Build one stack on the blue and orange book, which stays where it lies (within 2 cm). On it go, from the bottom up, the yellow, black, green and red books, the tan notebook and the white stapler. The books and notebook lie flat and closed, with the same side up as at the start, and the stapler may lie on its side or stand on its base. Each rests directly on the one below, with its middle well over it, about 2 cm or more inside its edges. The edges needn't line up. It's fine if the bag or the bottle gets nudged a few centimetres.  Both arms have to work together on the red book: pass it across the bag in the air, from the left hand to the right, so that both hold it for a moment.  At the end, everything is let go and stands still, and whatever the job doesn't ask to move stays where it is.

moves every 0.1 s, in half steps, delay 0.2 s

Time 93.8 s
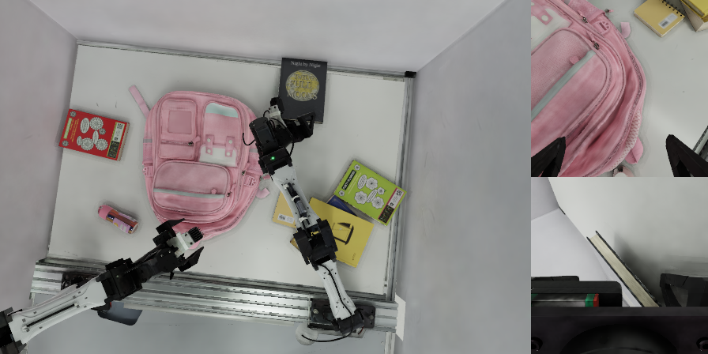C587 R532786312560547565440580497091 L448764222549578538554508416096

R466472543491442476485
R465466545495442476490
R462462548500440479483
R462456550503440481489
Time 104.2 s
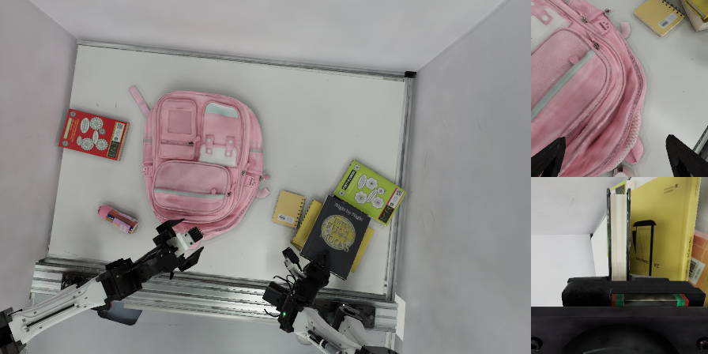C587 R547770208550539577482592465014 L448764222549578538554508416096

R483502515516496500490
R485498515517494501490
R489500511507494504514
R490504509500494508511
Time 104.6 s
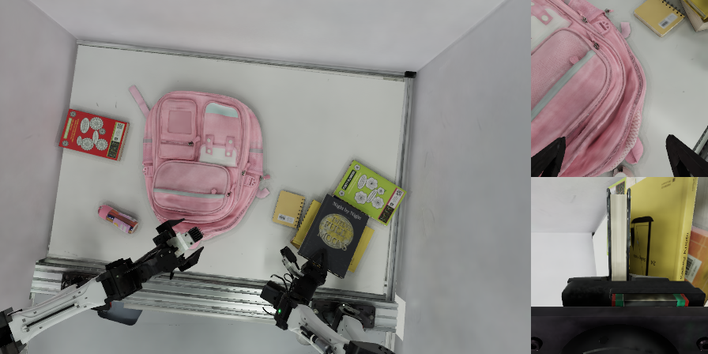C587 R545772208551538578484593466014 L448764222549578538554508416096

R491508507493494510522
R495516504485496513511
R499526498477498515522
R500538494469500517514
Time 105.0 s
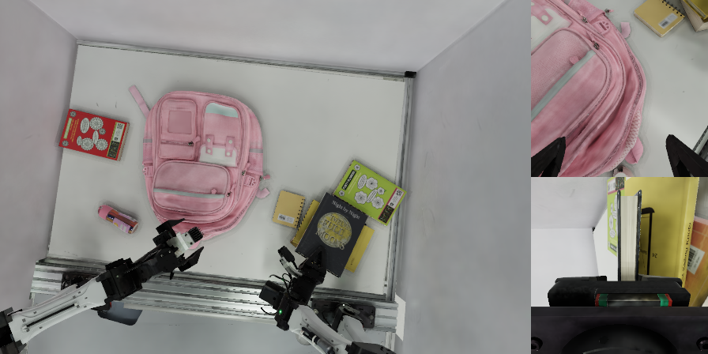C587 R543771210547538580482592466036 L448764222549578538554508416096

R496540487468500517515
R490540480471498516506
R484536471477498513507
R478532467480498512500
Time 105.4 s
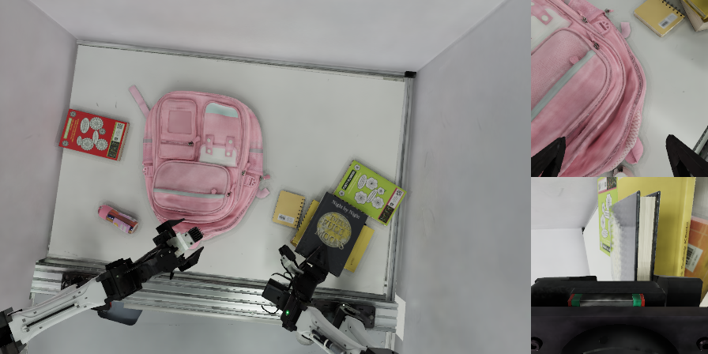C587 R544772209546546576478589459054 L448764222549578538554508416096

R477528463482500511505
R478524460484502511500
R478520460486504510500
R480518460488506508500
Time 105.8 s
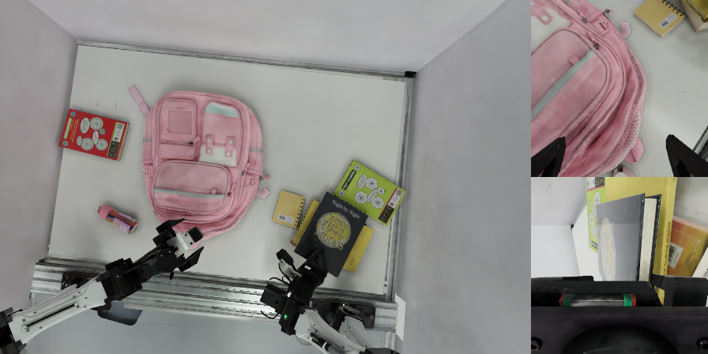C587 R541774206543551574477586454061 L448764222549578538554508416096

R482516459488506508500
R486514458489508505500
R491496461489508505500
R494482464489508505500
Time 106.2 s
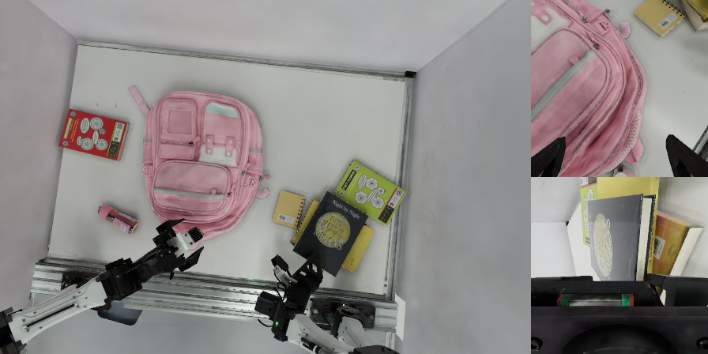C587 R538774202541553574476585453062 L448764222549578538554508416096

R503454472488510503500
R508432477488510501500
R511446480488508501500
R515472481488506501500
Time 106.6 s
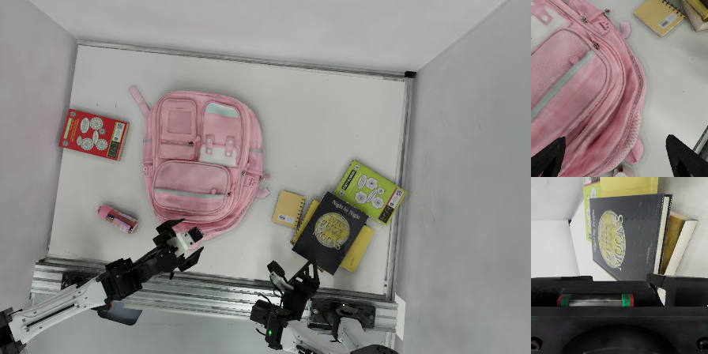C587 R535767199540553575474585454062 L448764222549578538554508416096

R519502480485506498500
R516514483485506498500
R510518485485506500500
R508518485486506502500
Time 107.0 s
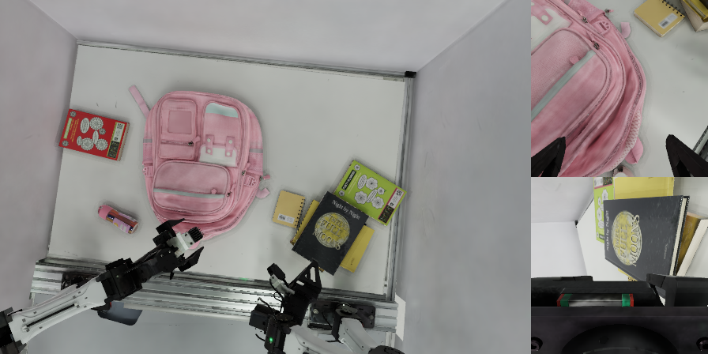C587 R535761199541553575474585454062 L448764222549578538554508416096

R506516486488504503500
R505512488490504503500
R504508493494502502500
R503506497
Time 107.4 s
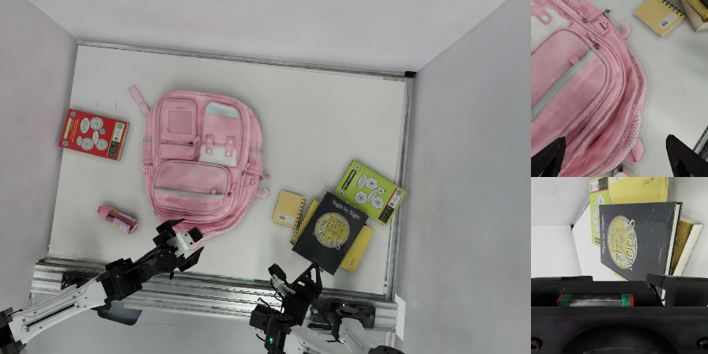C587 R536763198542556572473583451062 L448764222549578538554508416096

R502504499
hold
hold
hold
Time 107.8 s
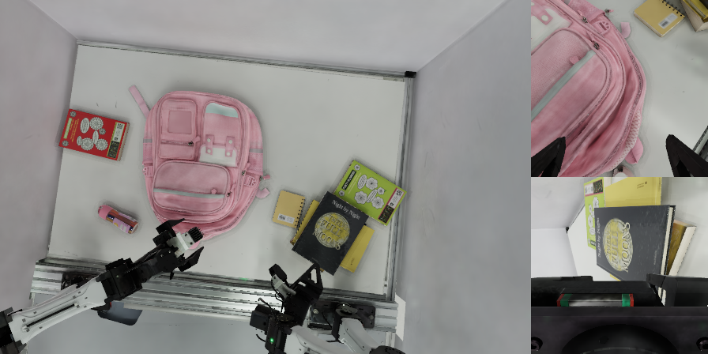C587 R536763197542558570471582450062 L448764222549578538554508416096

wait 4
R512494507500506506500
R525490514499512513500
R548490522496522524492
R561494526495528533492
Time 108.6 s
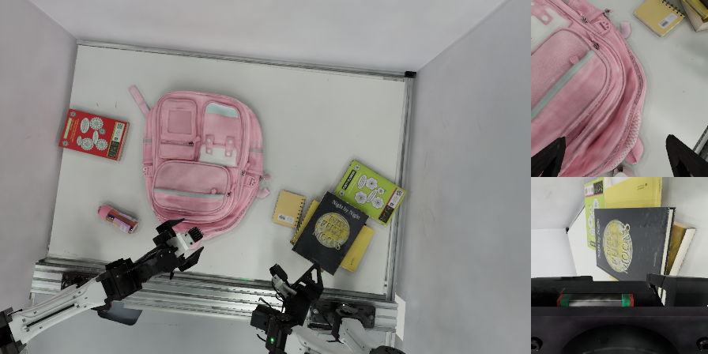C587 R537763197543558569471581450062 L448764222549578538554508416096

R566506527493532535488
R562516528491530536493
R556528530489528536489
R552532531490526538493
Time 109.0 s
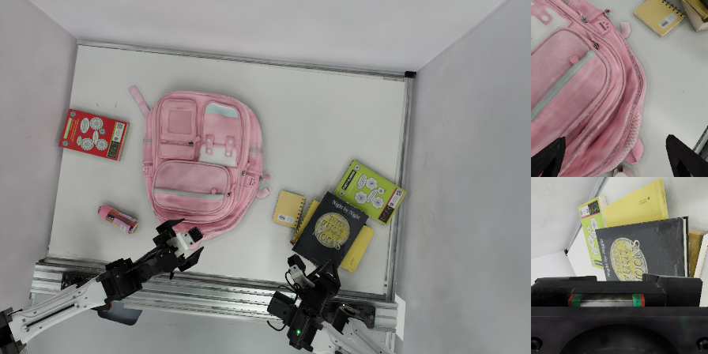C587 R550761201544566560447574458048 L448764222549578538554508416096

R547532535491524540490
R540530539492522544494
R537530544494520543490
R536530546494518545493
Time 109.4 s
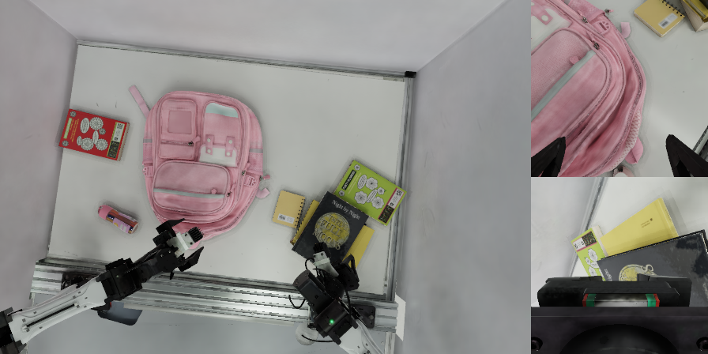C587 R562765204545575549430563468038 L448764222549578538554508416096

R535528550498516546489
R534526555501516548493
R535526559501516548490
R536524562503516547494
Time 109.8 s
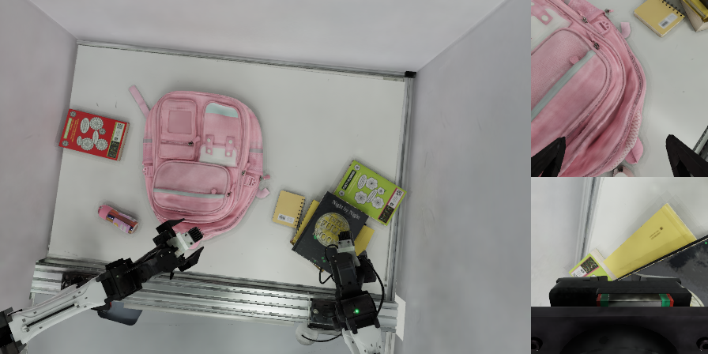C587 R574770207538586535412545483023 L448764222549578538554508416096

R540516568507518546489
R545502577515520546493
R549500584518522543492
R554504582516524543500
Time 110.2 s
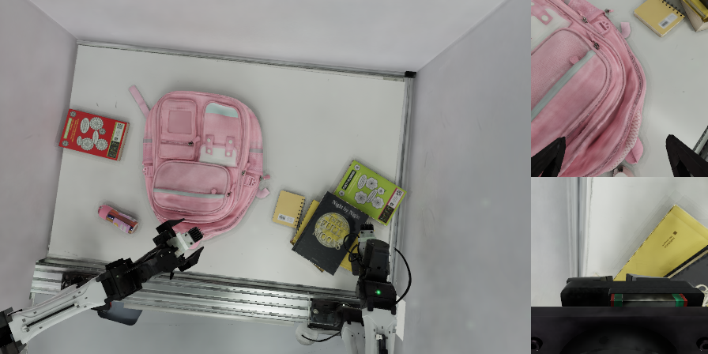C587 R583777210524594522403525497011 L448764222549578538554508416096

R551506577515522539491
R548504574516520535495
R530508562519512524500
R515512554518504514500
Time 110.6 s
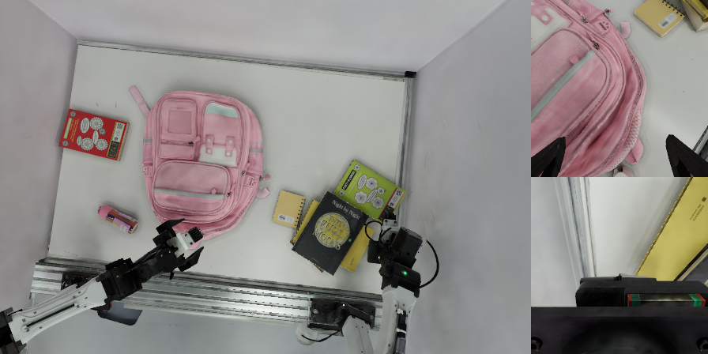C587 R592781215510598518401508513000 L448764222549578538554508416096

R504516545517500508500
R503522539516498506500
R500536531514498504500
R499542527512498505500
